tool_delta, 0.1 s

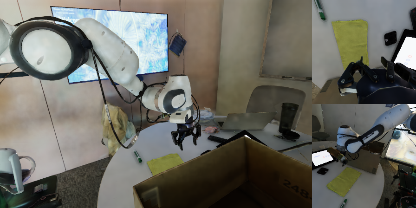R 130 429 633, 13 99 4, 95 -14 28, 70. Camera 585, -2 31 95, 100 5 0

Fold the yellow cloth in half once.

R498489455502500501518
